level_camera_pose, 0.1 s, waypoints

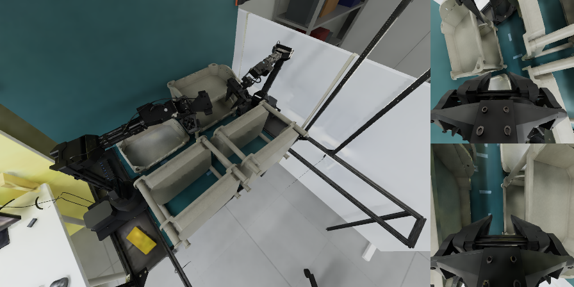R 81 609 678, -53 84 -9, -58 -29 76, 47. L -89 538 506, 26 79 56, 35 47 -81, 48. Camera 867, 0 83 56, 100 0 0
R520652420447584491442471576047 L478634377526579556535547419048

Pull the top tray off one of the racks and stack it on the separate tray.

R520664421450586502443465575046 L485633393529572562544548424047
